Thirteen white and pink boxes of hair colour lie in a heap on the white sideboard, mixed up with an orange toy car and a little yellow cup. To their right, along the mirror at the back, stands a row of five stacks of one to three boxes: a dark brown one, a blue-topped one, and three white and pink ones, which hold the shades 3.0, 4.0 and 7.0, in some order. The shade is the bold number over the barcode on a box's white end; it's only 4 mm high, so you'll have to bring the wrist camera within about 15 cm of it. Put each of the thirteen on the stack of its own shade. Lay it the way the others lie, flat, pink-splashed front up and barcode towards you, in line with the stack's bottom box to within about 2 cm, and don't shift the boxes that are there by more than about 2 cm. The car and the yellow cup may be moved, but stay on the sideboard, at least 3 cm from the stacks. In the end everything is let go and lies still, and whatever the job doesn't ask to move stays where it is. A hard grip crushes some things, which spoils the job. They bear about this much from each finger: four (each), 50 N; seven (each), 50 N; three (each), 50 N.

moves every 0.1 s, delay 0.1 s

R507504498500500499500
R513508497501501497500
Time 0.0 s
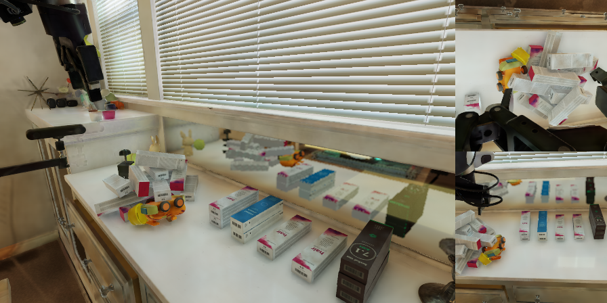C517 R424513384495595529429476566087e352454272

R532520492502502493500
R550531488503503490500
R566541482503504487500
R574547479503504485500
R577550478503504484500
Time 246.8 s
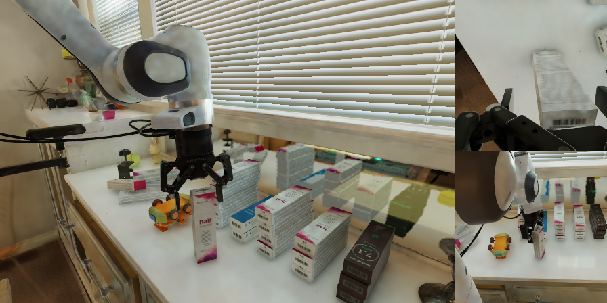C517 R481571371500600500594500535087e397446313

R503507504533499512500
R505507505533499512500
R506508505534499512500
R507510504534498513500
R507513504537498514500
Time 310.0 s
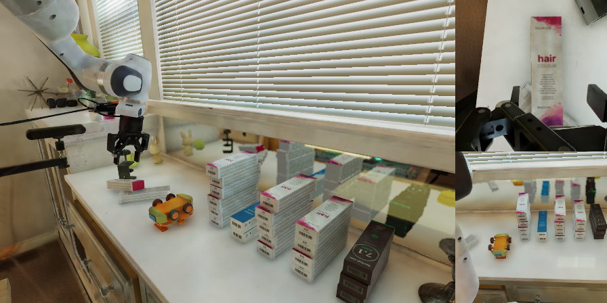C517 R408573456477597496558517580073e396461351

R498508499
R497515499
R493531500
R491546502501501500500
R490551505
R491551506
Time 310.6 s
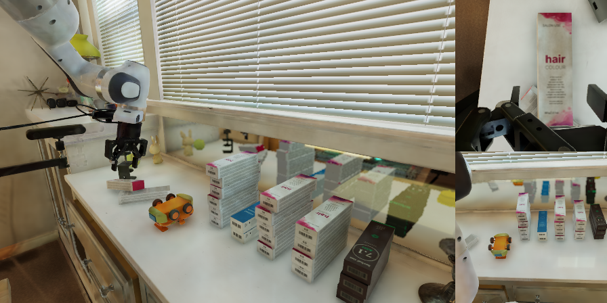C517 R405582454478597494557518580073e396462353

R493540508
R496529509503502501500
R498517510503502501500
R499509510503502501500
R499506510503502501500
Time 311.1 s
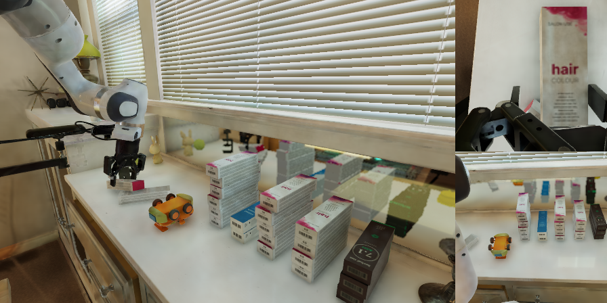C517 R404591453478597494558518580073e396465356

R499505509503501501500
R499505509502501501460
R499505509502501501460
R498505508502501501460
R499505507502501501460
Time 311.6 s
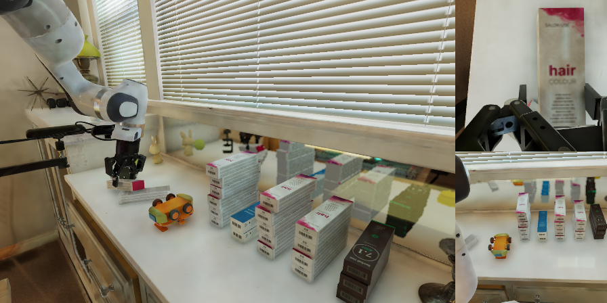C517 R404592454478597495558517580055e396465356

R499504504501500501460
R500503503500500501460
R500503502500500501460
R500503502500500501460
R500503502
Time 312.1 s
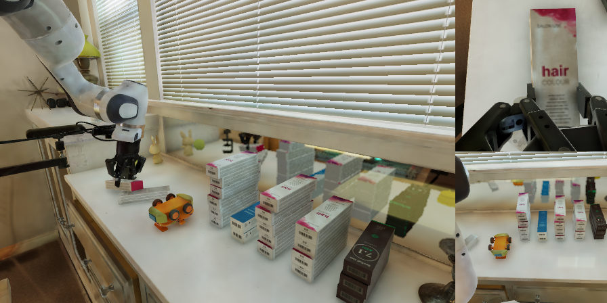C517 R403592455477597497559516579045e396466357

R500503501
R500503501
R500503500
R500503499
R500502499
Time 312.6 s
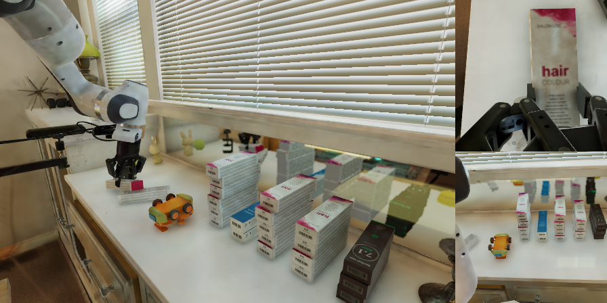C517 R403592456477597497559516579045e396466357

R500502499
R500502499
R500498499
R500493498
R501479498
R501465497
R511446485500498500490
R519429472
R532424453501497501490
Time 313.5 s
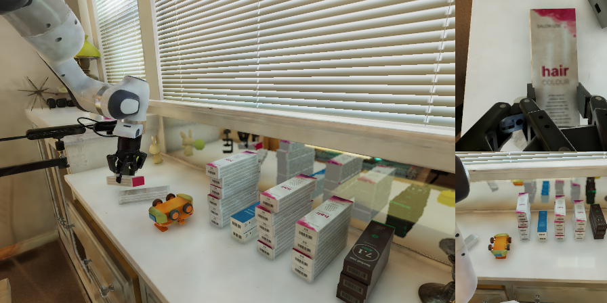C517 R406585456477597497558516580045e396463353

R541426438502497502490
R547438425503497502490
R549449417504496502490
R548460414504496502490
R546466414505495503490
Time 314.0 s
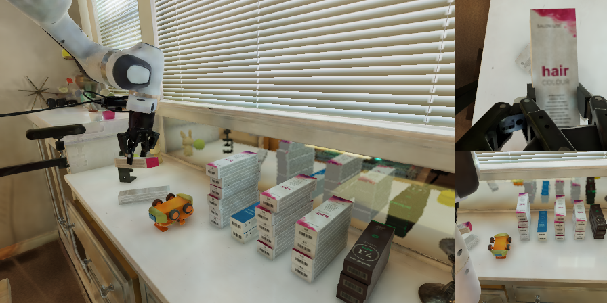C517 R426565438476597501555512583045e396453337

R545475414505495503490
R545481415505494503490
R544491416506494503490
R543498419506494503490
R541507421506495503490
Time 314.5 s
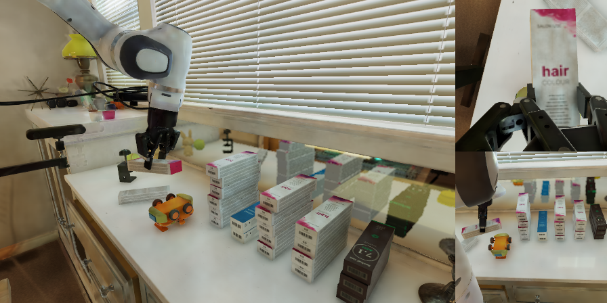C517 R449562410473596507549507587045e396448323

R541513424506495502490
R540521428506495502490
R541526432506495502490
R541533438505496501490
R541540442504496501490
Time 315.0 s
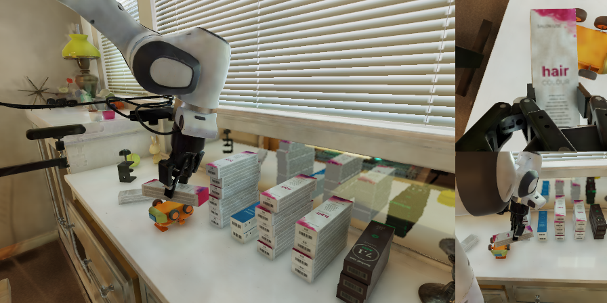C517 R467571384470595512544503590045e401448319

R534545453503497501490
R527547463502498501490
R516538478
R509528489
R505512497
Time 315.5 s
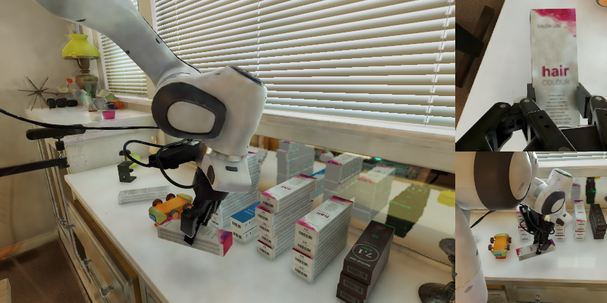C517 R477587369469594514542501591045e410452323

R503501501
R502494501
R500492501
R499493500
R498494500
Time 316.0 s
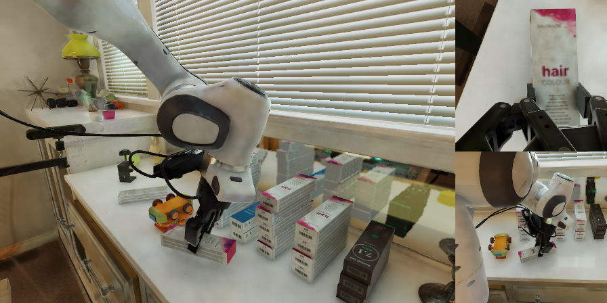C517 R479590369469594513542501591045e413453325

R497494499
R497494499
R496495499
R496496498
R495498498
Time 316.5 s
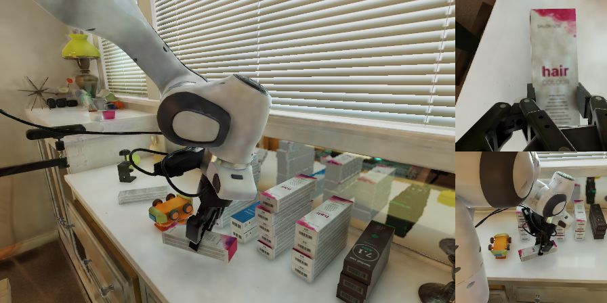C517 R479589370469594514542500591045e412453324

R495500497
R496501497
R498501498
hold
hold
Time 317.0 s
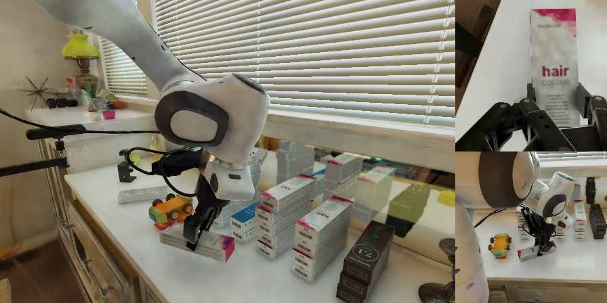C517 R478589369469594514542500591045e412453324

hold
R502505499
R503510499
R504517499
R506524499
R507526500
R508526502
R508521504
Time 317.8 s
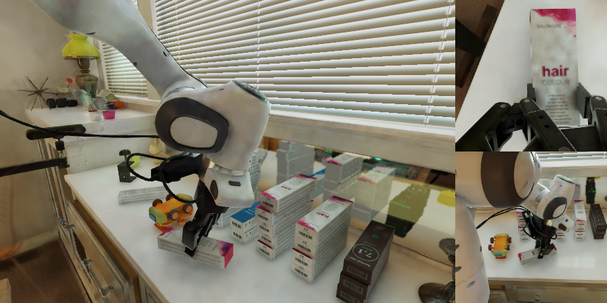C517 R477592368467594513541501591045e413454325

R508515505
R509511506
R509509506502502498490
R509509506502502498540
R509509506502502498540
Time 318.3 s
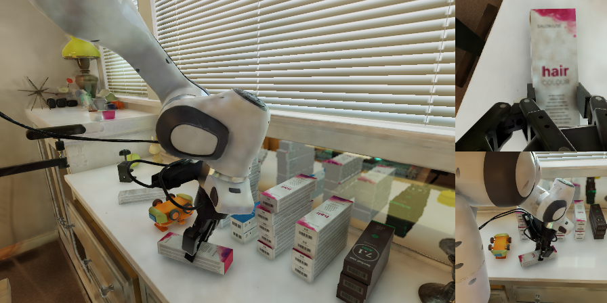C517 R477594368468594514541501591045e415455326

R507508504501501499540
R505507503500500500535
R504504502500500500526
R503502502500500500516
R502500501500500500507
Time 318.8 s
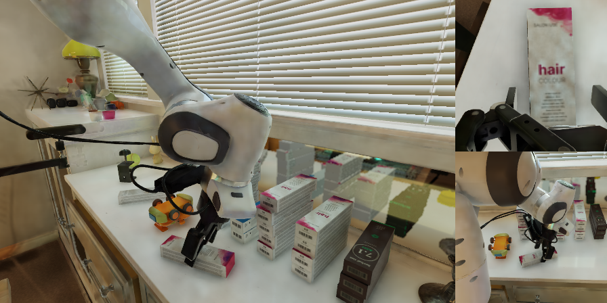C517 R479597369469594515542500591088e416456327

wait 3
R498499499
R498499499
R498499499
R498499499
R498499499
R498499499
R498499499
R498499499
R498494499
R498488499
R498474499
R498460499
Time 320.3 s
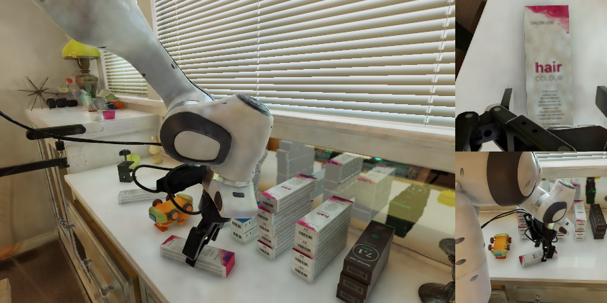C517 R479596370468594515542499591087e414455326

R492450501495500492486
R487446502491501483486
R476456506487501475488
R467467509487501471500
R462481510489500471500
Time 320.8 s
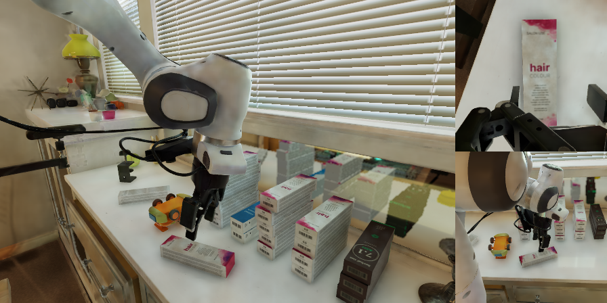C517 R478581371487599503541502591073e404449319

R462489509491500473500
R469495506494501480500
R476497505497501486500
R486497503499501491500
R494497501500501495500
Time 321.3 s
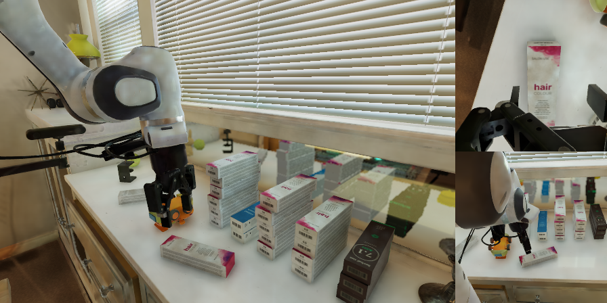C517 R467579374509599493541503591073e393445312

R498497501501501496500
R500497502501500497500
R500497502501500497500
R499497501
R498497501
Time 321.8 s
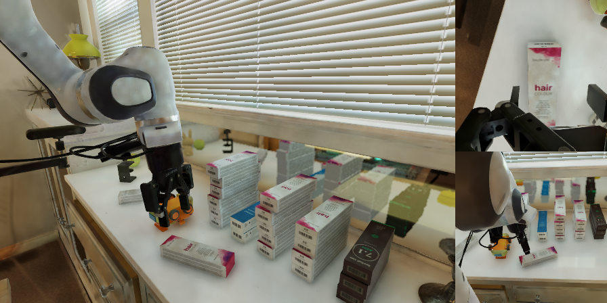C517 R467579375512599493541502591073e391444311

R498498501
R498498501
hold
hold
hold
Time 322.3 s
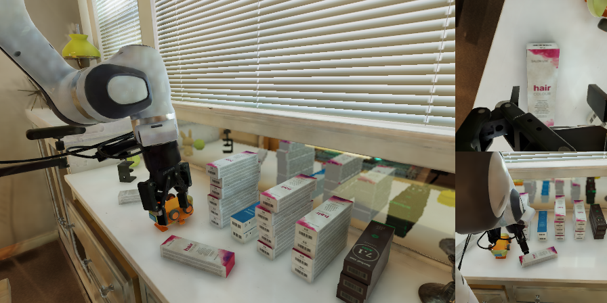C517 R466578375513599494541500591073e391444310

hold
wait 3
R501508499
R501516497
R502533495
R504549494
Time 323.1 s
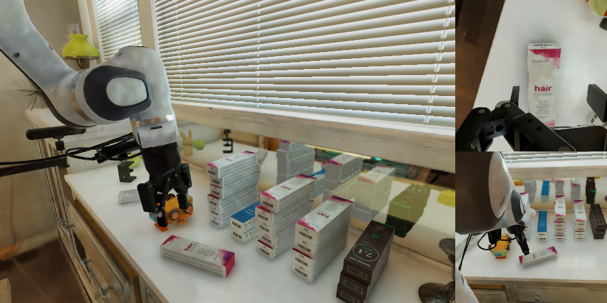C517 R466580374514599494541500591073e392445312

R505553495
R506552496
R508541498
R508531499
R508518500
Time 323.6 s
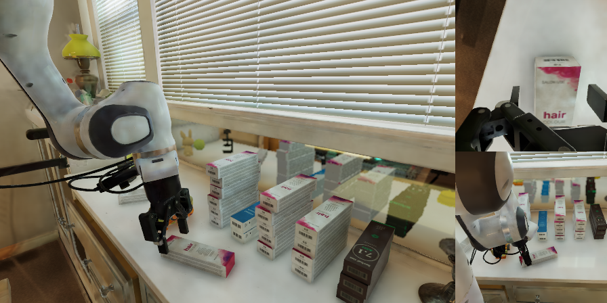C517 R466595373513599494541500591073e399447319

R509510500
R509505501
R509503501
R508503501499501500460
R508503500499501500460
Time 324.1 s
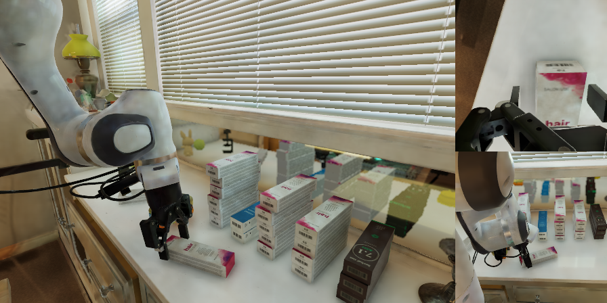C517 R466597373513599494541500591072e401448322

R507504500499501501460
R504504500499501501460
R501503501499500501460
R498503501499500501460
R497503500499500501460
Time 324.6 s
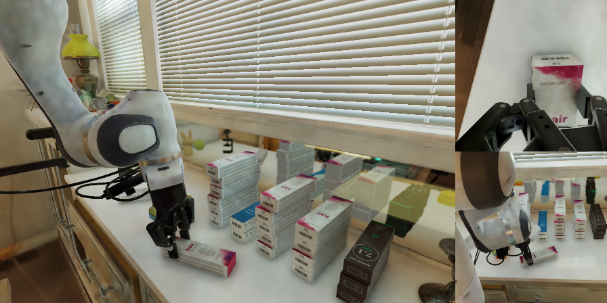C517 R468597373513599494542500591045e402449322

R497503500499500501460
R497503500
R497503500
R497503500
R497503500
R497502500
R497502500
R497502500
R497503500
R497498500
R497494500
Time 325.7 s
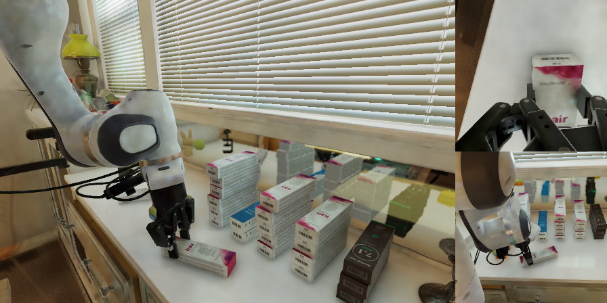C517 R468597373513599494542500591045e402449322

R498481500
R498469500
R503446500500497500490
R506425500501493500490
R510410499502488500490
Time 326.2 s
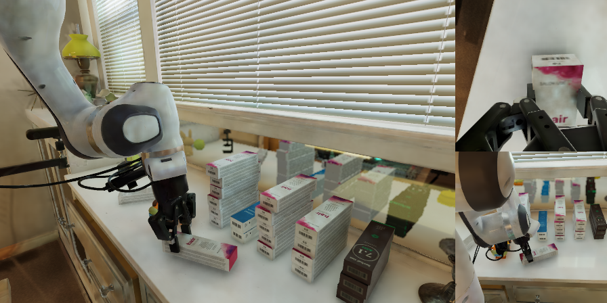C517 R470590373513599491540503592045e398447318

R511402497503484501490
R511402496503480501490
R512405495503478502490
R512408496502475502490
R513411497502473502490
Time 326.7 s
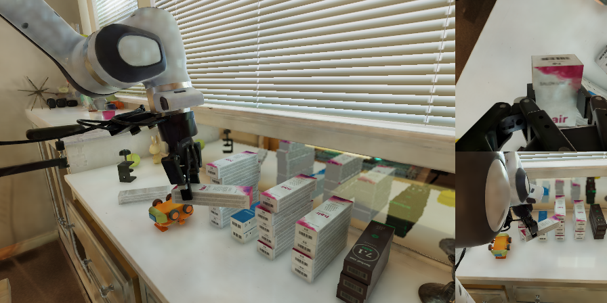C517 R478560373516599494521503598045e388444306

R515412498502471503490
R517414499503469503490
R522417499503469503490
R526421500503469503490
R532441501503472503490
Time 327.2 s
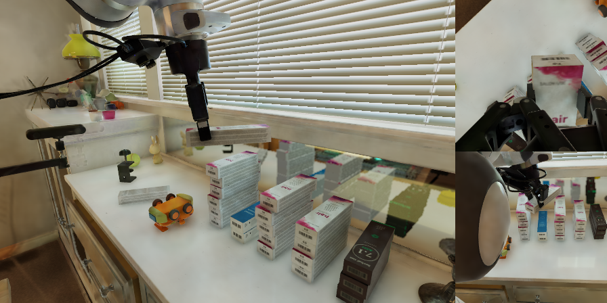C517 R487529372517599499486503599045e383443300

R537460502502475503490
R540495504502477503490
R541522506501477503490
R539548506501477503490
R540562507502476501490
